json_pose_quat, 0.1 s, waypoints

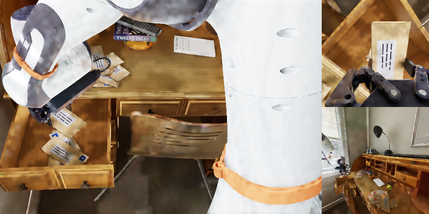R 476 287 45, 0 0 -100, -57 82 0, 69. Camera -70 233 713, 58 -29 -76, -32 -94 11
{"arm": {"position": [0.476, 0.287, 0.045], "rotation": [0.001, -0.298, 0.955, -0.002], "gripper": 0.069}}

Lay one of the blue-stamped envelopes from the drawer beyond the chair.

{"arm": {"position": [0.499, 0.256, 0.053], "rotation": [-0.001, -0.206, 0.979, -0.001], "gripper": 0.040}}
